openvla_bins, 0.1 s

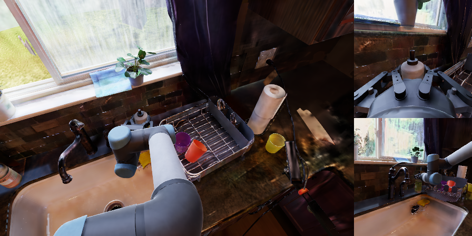R -169 -1 909, 6 -67 74, 100 5 -4, 59. Camera 861, 0 -63 -77

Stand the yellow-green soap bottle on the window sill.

127 119 117 128 128 128 57
